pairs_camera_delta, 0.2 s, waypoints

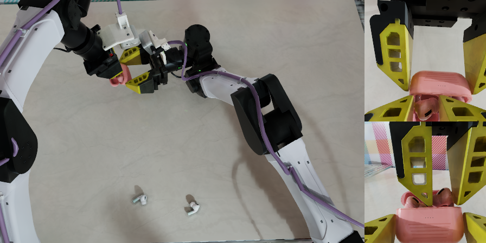R -134 -116 823, -94 30 -17, -34 -84 42, 60. L -157 -131 806, 39 28 88, 40 81 -43, 22. Camera 795, -1 -42 -91

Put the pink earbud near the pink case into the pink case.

R: position x=+0 y=+1 z=+1 rotation rx=-0.4 ry=+0.1 rz=-0.3 grip=-14 | L: position x=+0 y=+0 z=+0 rotation rx=+0.1 ry=+0.8 rz=+0.2 grip=+15
